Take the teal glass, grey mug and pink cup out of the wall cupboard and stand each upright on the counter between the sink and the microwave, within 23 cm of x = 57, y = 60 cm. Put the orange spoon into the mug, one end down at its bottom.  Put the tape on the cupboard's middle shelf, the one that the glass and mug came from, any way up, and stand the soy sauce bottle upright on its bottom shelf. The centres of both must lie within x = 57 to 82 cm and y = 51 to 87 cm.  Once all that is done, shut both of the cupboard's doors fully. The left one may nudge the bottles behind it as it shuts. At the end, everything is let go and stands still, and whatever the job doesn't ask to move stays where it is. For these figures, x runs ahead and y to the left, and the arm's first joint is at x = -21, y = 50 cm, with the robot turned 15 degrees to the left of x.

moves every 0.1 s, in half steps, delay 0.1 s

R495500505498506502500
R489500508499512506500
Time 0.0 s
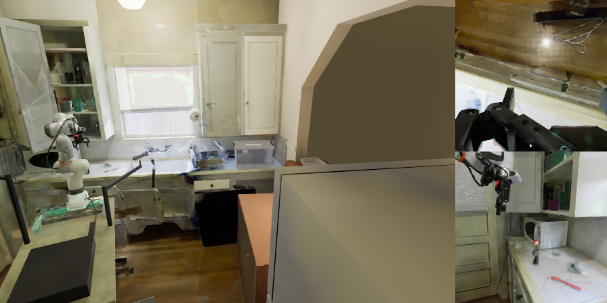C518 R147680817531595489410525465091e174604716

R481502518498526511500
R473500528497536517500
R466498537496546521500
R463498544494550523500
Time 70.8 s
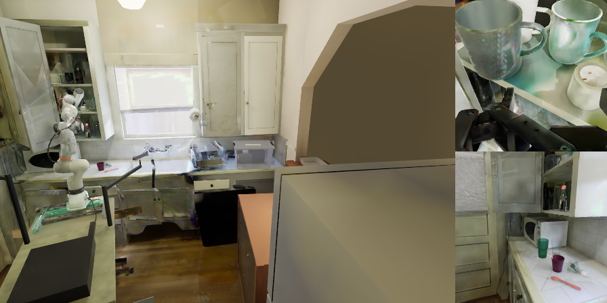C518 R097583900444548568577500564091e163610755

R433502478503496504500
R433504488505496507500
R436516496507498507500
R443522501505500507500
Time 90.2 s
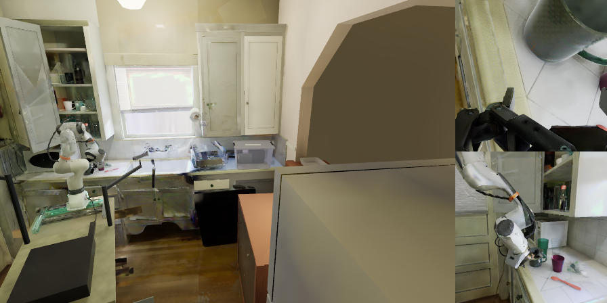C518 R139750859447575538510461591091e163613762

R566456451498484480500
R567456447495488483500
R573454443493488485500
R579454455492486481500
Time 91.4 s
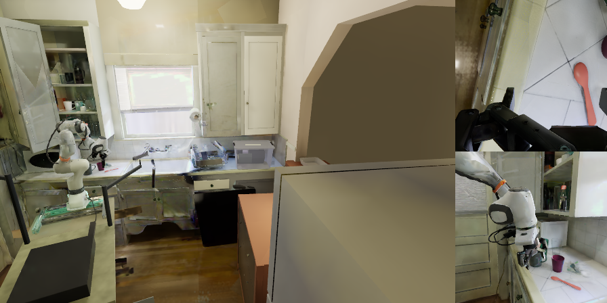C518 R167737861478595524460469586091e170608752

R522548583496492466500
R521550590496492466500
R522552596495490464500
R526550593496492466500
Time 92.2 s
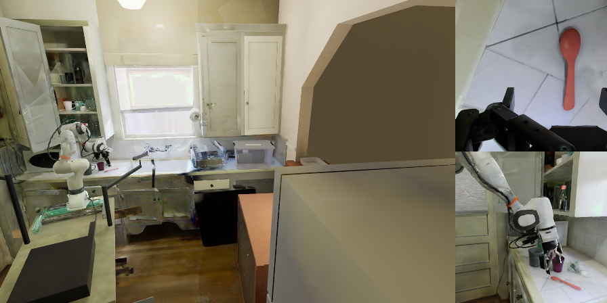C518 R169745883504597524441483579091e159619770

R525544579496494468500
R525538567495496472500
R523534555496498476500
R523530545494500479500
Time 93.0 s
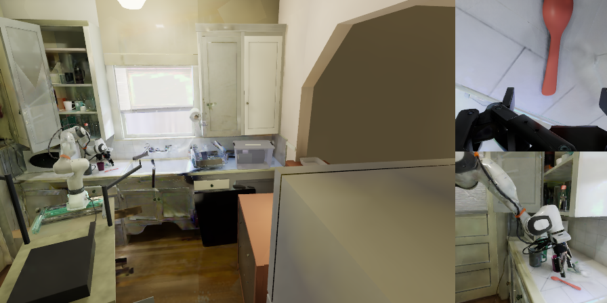C518 R170751899520594526432494573091e150631781

R518520519493504487500
R520520519495502487500
R519520515495502487500
R518520509494504489500
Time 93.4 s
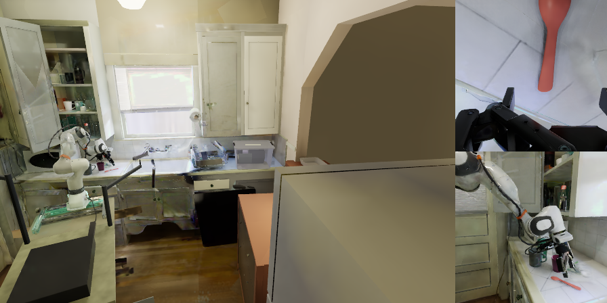C518 R170752902523594527430496572091e149633783

R517518505494506491500
R516516501495506493500
R518514499495506493500
R518514499495506493500
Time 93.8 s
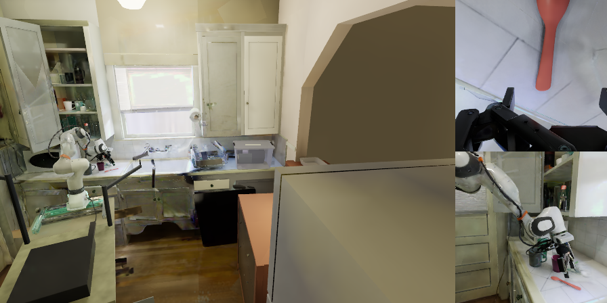C518 R170752903523593527430497572091e148635784

R518512497495506493500
R514512499497506494500
R508510500
R504506501
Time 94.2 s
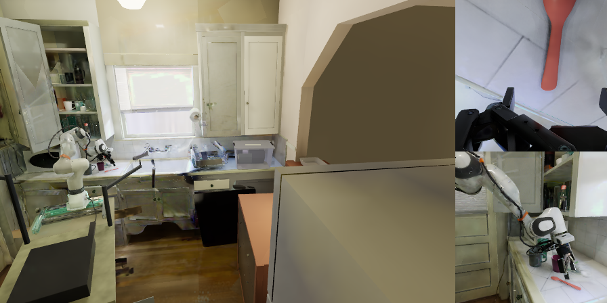C518 R173754903527593524432500573091e148636785

hold
hold
R500496498
R500496498
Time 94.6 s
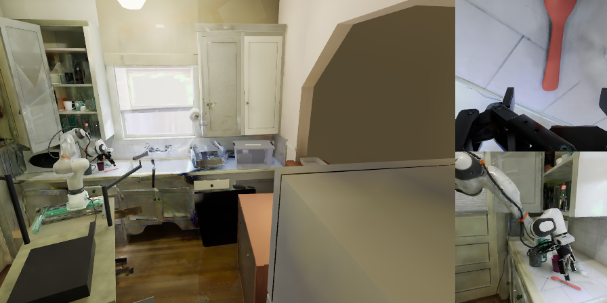C518 R173754903527593524432501574091e147637785

R499498496
R497498496
R497498496
R497498496
R499498496
R499498496
R499498496
R499498496
R499498496
R499498496
R499498496
R499498496
R499500496
R499500496
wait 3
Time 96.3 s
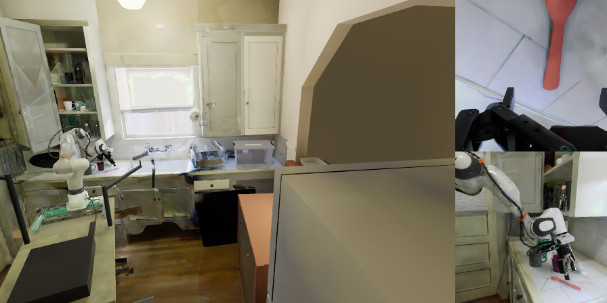C518 R173754903527593524433501574091e147636785

hold
hold
R499506504500498500460
R501512506500498500460
R503514507500498500460
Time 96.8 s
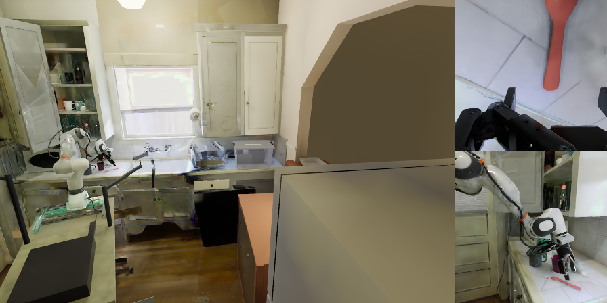C518 R173754902527593524432501574078e147636785

R506520511500498500468
R509522515500498500477
R511524516500498500487
R512528520
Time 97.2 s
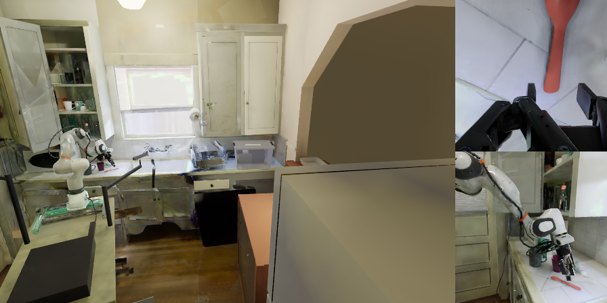C518 R173755902527593523433501574048e147637785

R512530522
R511530526
R510530531
R510530533
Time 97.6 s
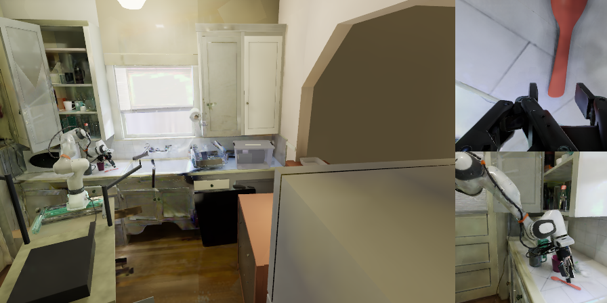C518 R174757901527594522433502574046e148637786

R508526533
R509528535
R509528535
R509530535
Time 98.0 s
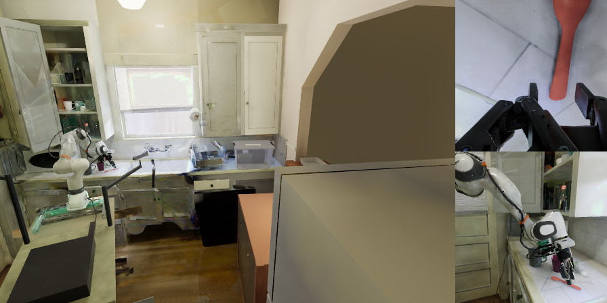C518 R174759902527594522433502574046e148639787

R511530535
R511530535
R509532535
R509532535
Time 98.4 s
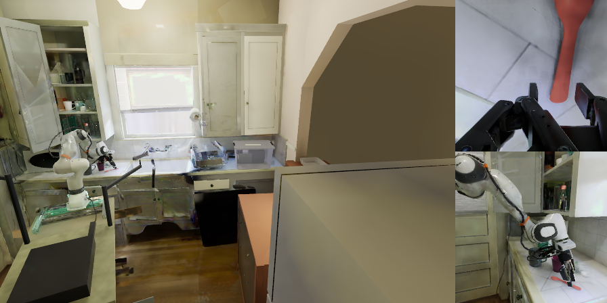C518 R175761902527594522433502574046e148640788

R508532533
R508532533
R508532533
R506528531
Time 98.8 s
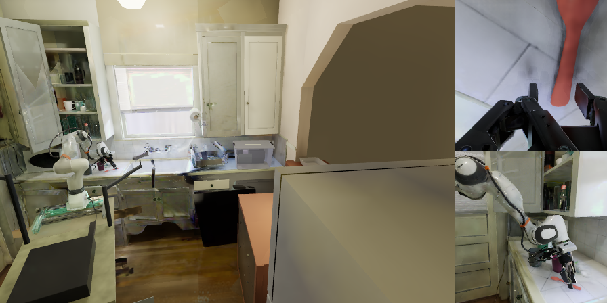C518 R176763903527594522433503574046e148642789

R506524531
R504520530
R504516530
R503516528
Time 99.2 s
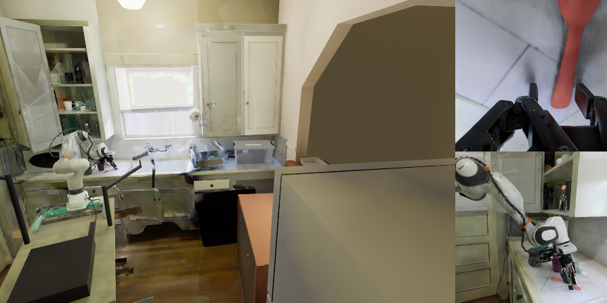C518 R176764903528594522433503574046e149643790

R503516528
R504516524
R503514518
R500508510
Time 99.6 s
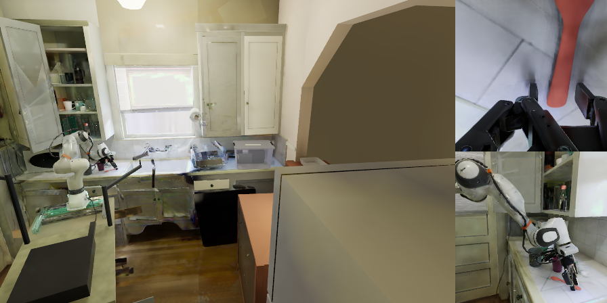C518 R177766907527593524432501573046e149645791

R498508502
R497508496
R500500500
hold
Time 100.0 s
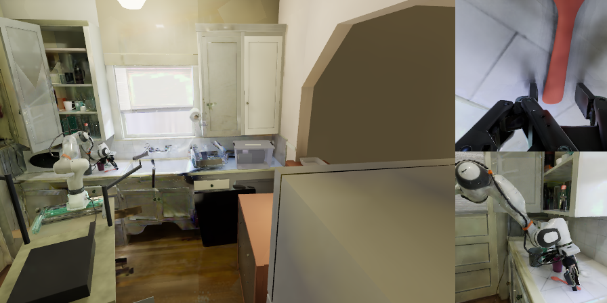C518 R177766908527593525432500573046e149646792

hold
hold
R501500496
R501500496
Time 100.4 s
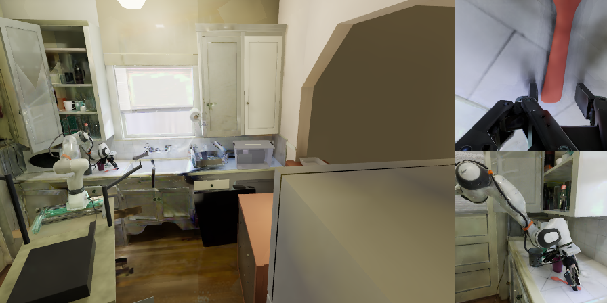C518 R177766908527593525431500573046e149646792

R501500496500500500460
R501500496500500500460
R500500500
R500500500500500500510
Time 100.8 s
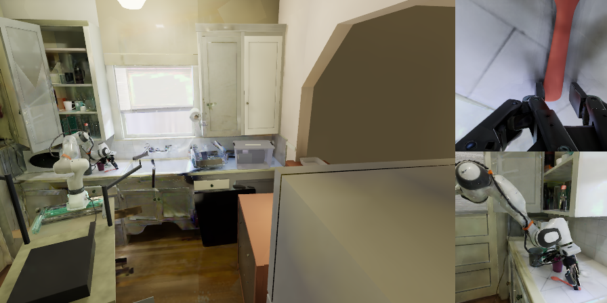C518 R177765909527593525431500573025e149646792

R498502498500500500519
R498502498500500500521
R500500498500500500516
R502500498500500500507
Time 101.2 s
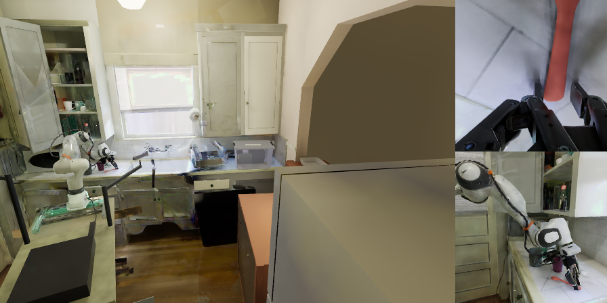C518 R177765909527593525431500573040e149646792

R502498498
R502498498
R501498496500500500460
R501498496500500500460
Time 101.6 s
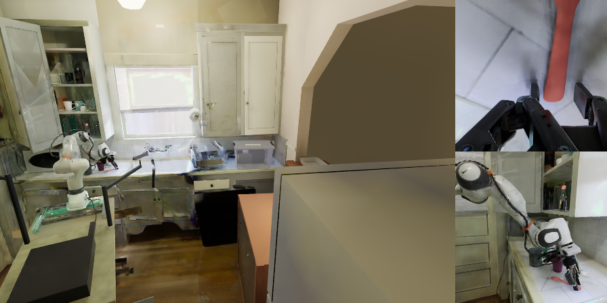C518 R177765909527593525431500573042e149646792

R501494494500500500460
R497496494500500500470
R495496493500500500478
R495496493500500500478
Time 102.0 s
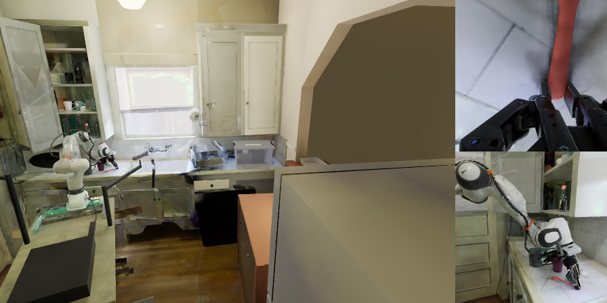C518 R177765909527593525431500573023e150646792

R495496493500500500478
R495496493
R495496493
R495496493
R495496493
R495496493
R495476493
R497454493
R492428481496498503490
R490404469493496503490
R481416443485490507490
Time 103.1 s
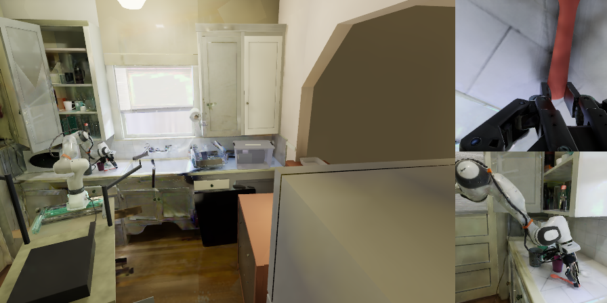C518 R175762909526593525431499572023e150644791

R471436420480484510490
R470460418480484510490
R465476413480482510490
R461480412480480510490
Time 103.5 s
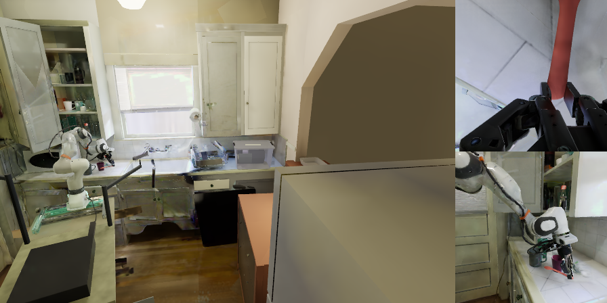C518 R170754899519596518426502567023e152634784

R467480421481482508490
R464444427487480498490
R463408434494480489490
R465368446504480477490
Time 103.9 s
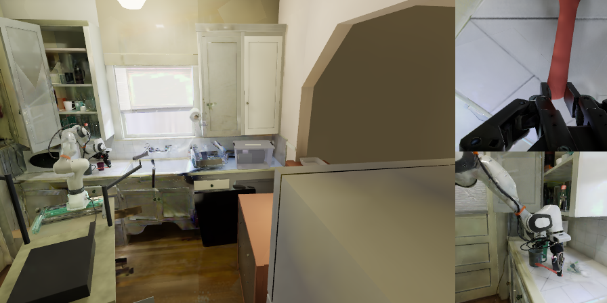C518 R164753890516598512420506560023e152628779

R469342457512484467490
R480328469519490462490
R486326480525494459490
R490332490529496460490
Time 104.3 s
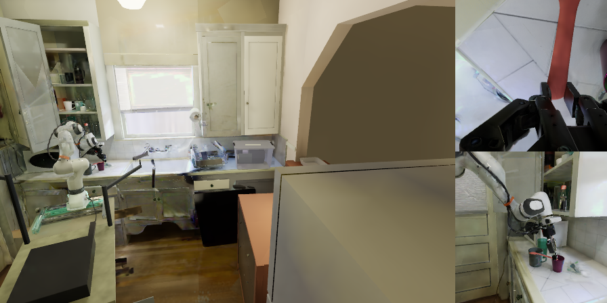C518 R157732886530593520416517551023e152619767

R491340498533496461490
R486358501540498462490
R480372502542498466490
R468396502547500469490
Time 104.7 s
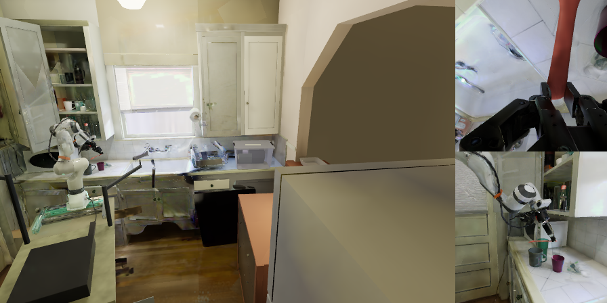C518 R152710886547581536417526550023e153612757

R462414501550500474490
R454438503553500480490
R449456501556500483490
R445476502557500489490
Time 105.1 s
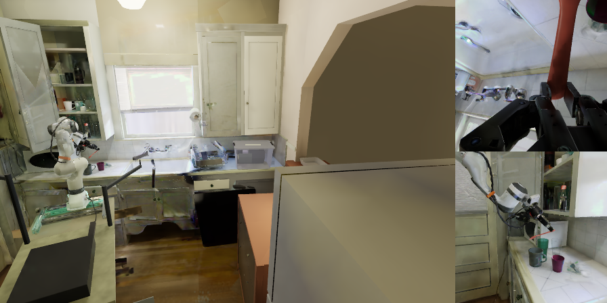C518 R144700886556563554419526553023e153610751

R442490503559500491490
R438500506560500493490
R435506510562500492490
R437510514556498493490
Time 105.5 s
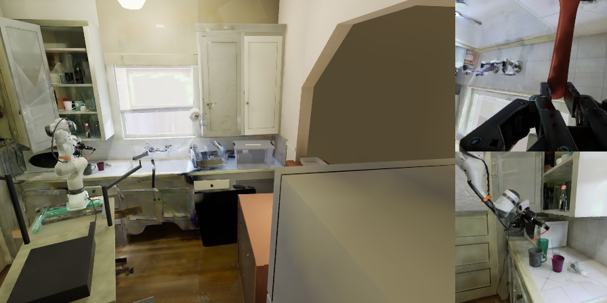C518 R135700884558544569420515558023e148611750

R440512515552498494490
R452526515542498496490
R464540513532500498490
R474550513524500497490
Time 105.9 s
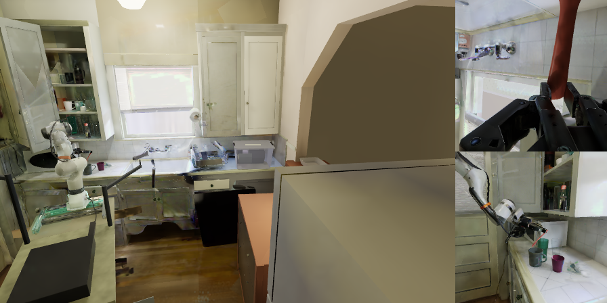C518 R126706882558528577419505559022e139616751

R480554514518500499490
R481556516514498497490
R481556516512498498490
R481536520512498500490
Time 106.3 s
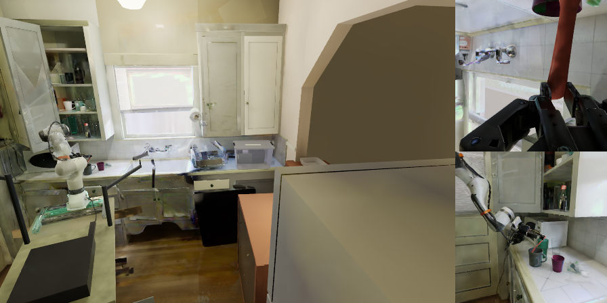C518 R125717880558525577420503560022e131621753

R483532519510498500490
R484528521511498502490
R486528521509498502490
R486524521509498502490
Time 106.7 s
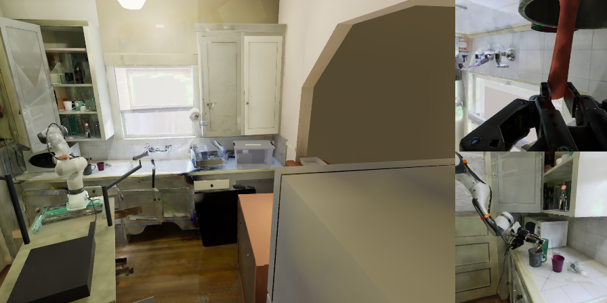C518 R124724879558523578420504559022e127625754

R486522521509498502490
R486518523507498503490
R488516523507500503490
R488514523507500505490
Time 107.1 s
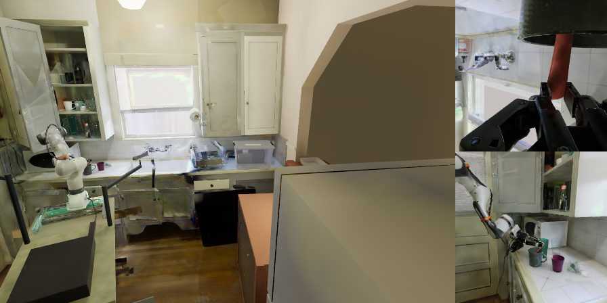C518 R123728879558522578419504559022e124627755

R488514523507500505490
R490514520507500505490
R490510520505500505490
R492504522505500505490
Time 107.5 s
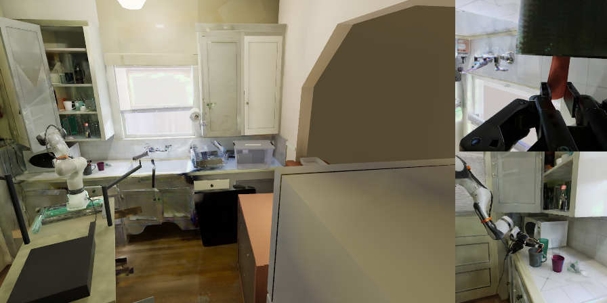C518 R123731879558521579419504559022e122629755

R492500522505500505490
R492498524505500505490
R492498522505500505490
R492498522505500505490
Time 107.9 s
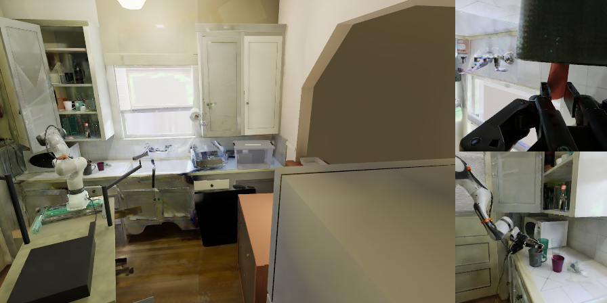C518 R123731879558521579419503559022e122629756

R494500520
R495500515
R496502509
R496502503
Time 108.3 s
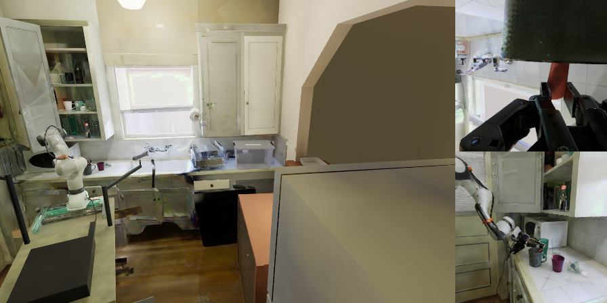C518 R122731881558521579419501559022e122630757

hold
hold
hold
hold
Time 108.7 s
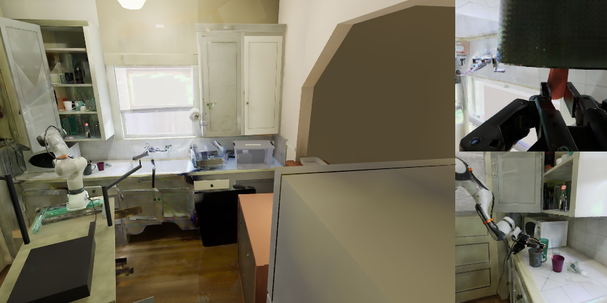C518 R121731882558521579419500559022e121631757

hold
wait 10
R502498498500500500522
R502498498500500500522
R502498498500500500522
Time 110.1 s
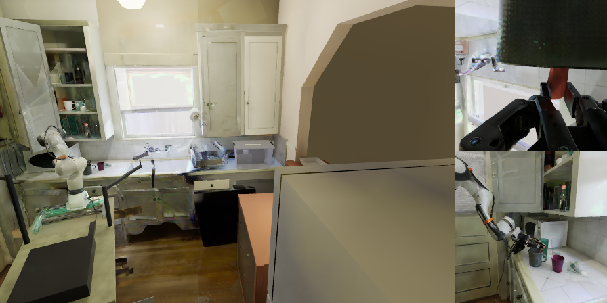C518 R121732882558521579419501559030e121631757

R502498498500500500514
R500498498500500500505
hold
hold
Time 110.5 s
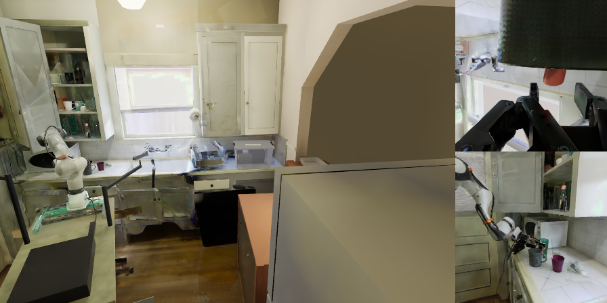C518 R122732881558521579419501559045e121631757

hold
hold
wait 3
R489494484
R478490468
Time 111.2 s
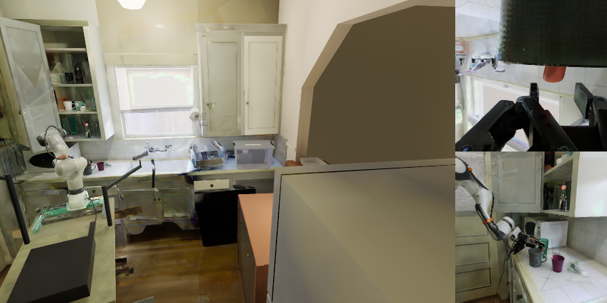C518 R121731881557521579419501559045e122630756

R460486449497500494500
R447482433496502491500
R451484434494504489500
R445490437488504478500
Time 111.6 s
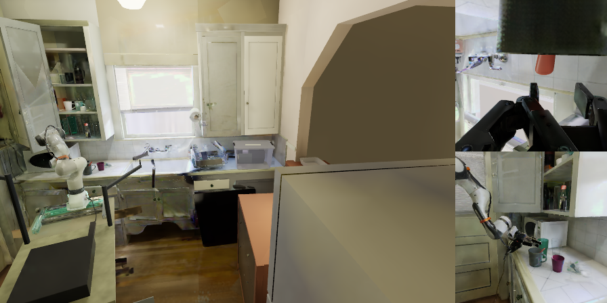C518 R113730874556520581417502556045e121629753

R441494446482502467500
R434496451478502457500
R424498455475502452500
R419500460474502450500
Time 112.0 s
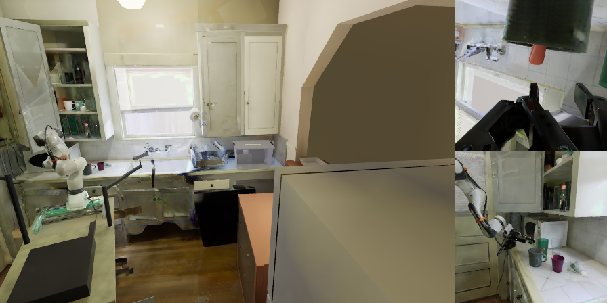C518 R104728866557518580418520553045e119629749

R416508463474502448500
R414512467473502446500
R414516467475502444500
R414518467475502444500
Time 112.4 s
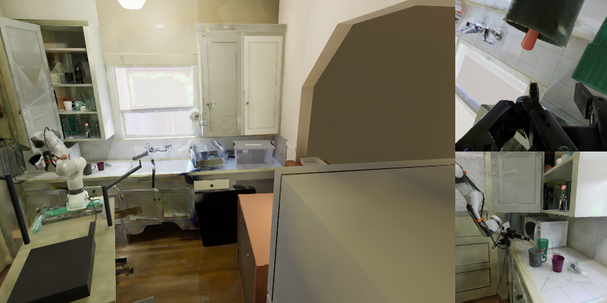C518 R091727859558514580424545547045e114633746

R414518465475502446500
R414518465473502446500
R414518463473504446500
R413516460473504446500
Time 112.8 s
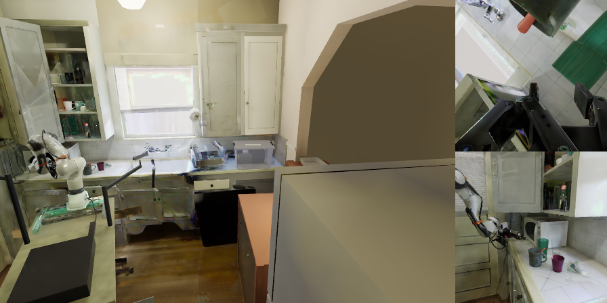C518 R080727854558509581435565539045e109638744

R412514456474504448500
R436516465478504461500
R438512461479504465500
R439506457477504466500
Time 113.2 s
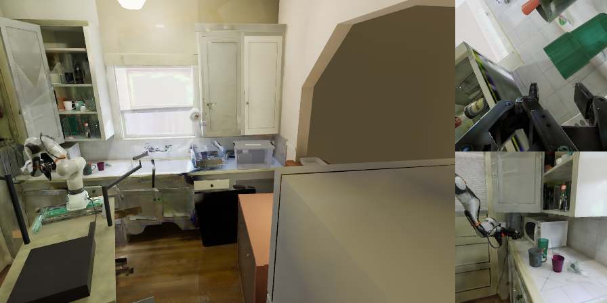C518 R068726848557505582450581530045e105643742

R441502456477506466500
R437496449478506468500
R436494443478504470500
R433490437476504472500
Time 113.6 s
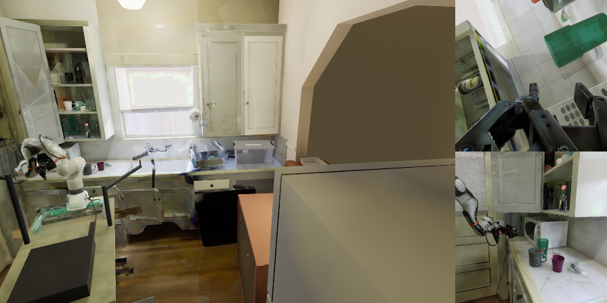C518 R059722842556504583462590521045e103645740

R452500452481506477500
R456496449480506481500
R457492447480504481500e489518496
R452484440478504480500
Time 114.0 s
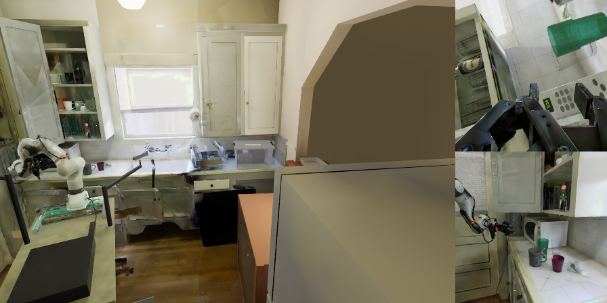C518 R050717834554505584471595513045e103646736

R462490450481504483500
R455472435477504486500
R447458423473502485500
R439442404469502486500
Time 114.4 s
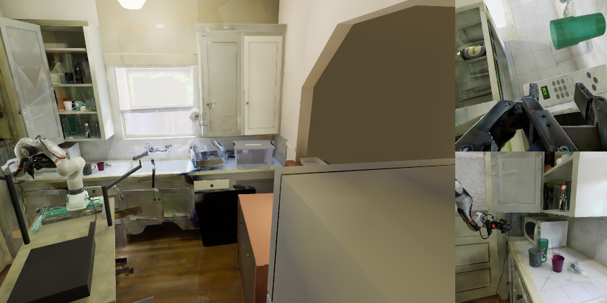C518 R043713827553507585477597506045e102645734

R432432391467502486500
R434426388467502486500
R437426392467500486500
R453414413469502488500
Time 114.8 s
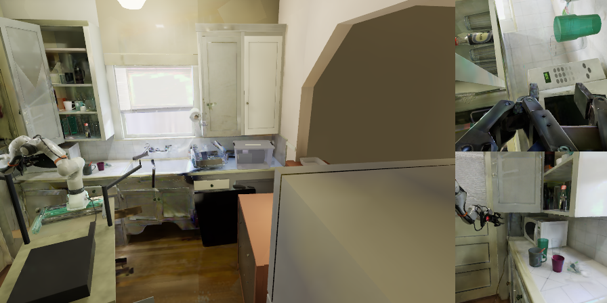C518 R030697810550515585483598493045e104642729

R469404431471502489500
R493398463476504490500
R512396486478506492500
R522420498482506493500
